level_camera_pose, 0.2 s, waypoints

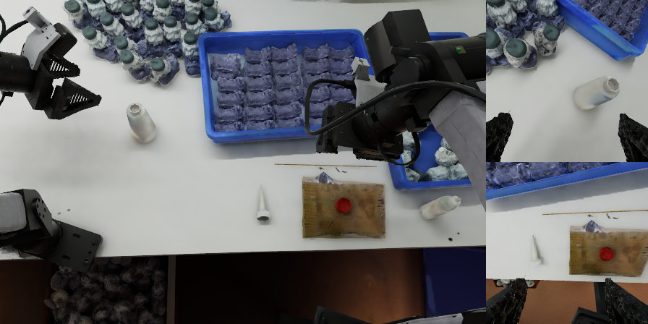R 208 522 222, -14 99 5, 99 14 -7, 68. L -232 573 349, 69 67 28, 58 -27 -77, 94. Camera 700, 9 93 35, 100 -9 0
R552630306486599505599514493068 L442643337569567528558473423094

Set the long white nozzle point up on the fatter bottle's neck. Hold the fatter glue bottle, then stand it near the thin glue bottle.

R547635303489599497599511492067 L445642335578555531549478416094
